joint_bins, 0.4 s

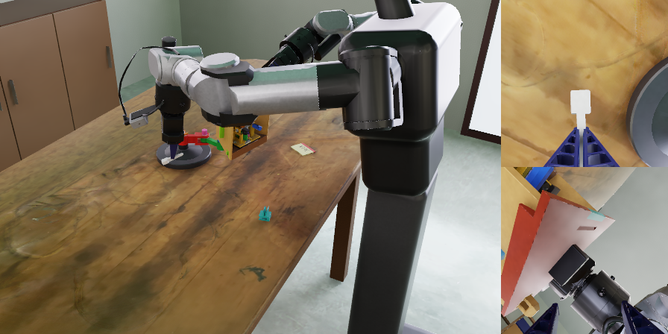R joints -36 -73 32 -123 65 -31 -94, 371 -27 251, 23 88 -41, -65 45 61, 47. L joints -83 42 -65 -62 79 78 12, 523 149 89, 19 -2 -98, 61 -78 13, 5. Camera -241 1130 788, 40 -76 -51, -88 -47 0

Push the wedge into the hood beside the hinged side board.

121 121 141 124 121 142 182 102 122 122 143 163 156 151 113 0
